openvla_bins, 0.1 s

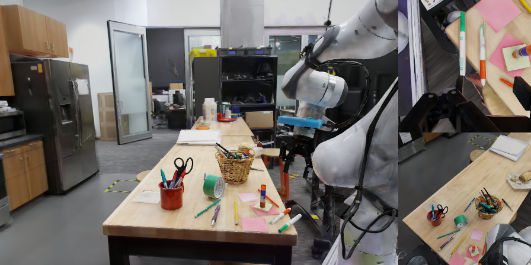R 315 136 833, -28 96 -8, -69 -14 71, 60. Camera 421, -1 -98 -18

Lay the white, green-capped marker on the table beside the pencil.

128 128 128 128 128 128 182
